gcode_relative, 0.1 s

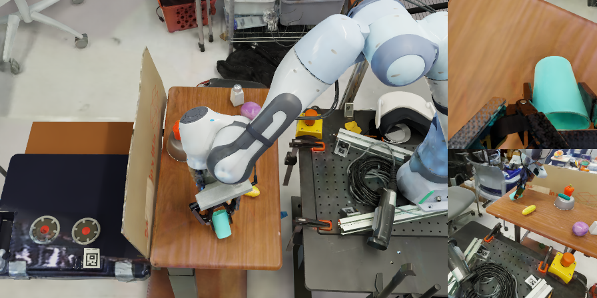R 563 185 40, -21 38 -90, 88 48 0, 48. Camera 517 695 1250, 4 -52 -85, -100 -8 0

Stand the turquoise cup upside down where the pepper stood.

G91 G1 X-4.4 Y0.1 Z-0.3 A1.6 B0.9 C0.0 S7.8
